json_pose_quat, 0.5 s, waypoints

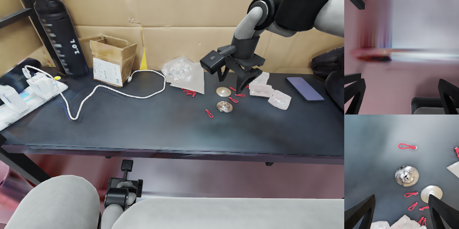R 458 -106 110, 0 1 -100, 86 51 0, 65. L 359 246 -364, 51 9 -85, -1 -99 -11, 89. Base. Camera 64 62 392, 69 -1 -72, 0 -100 2
{"right": {"position": [0.458, -0.106, 0.110], "rotation": [0.002, -0.497, -0.868, -0.002], "gripper": 0.065}, "left": {"position": [0.359, 0.246, -0.364], "rotation": [0.053, -0.963, 0.022, -0.265], "gripper": 0.089}, "base": [0.000, 0.000, 0.000]}

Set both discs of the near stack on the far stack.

{"right": {"gripper": 0.066}, "left": {"rotation": [0.052, -0.962, 0.022, -0.265]}, "base": [0.025, 0.002, 0.000]}
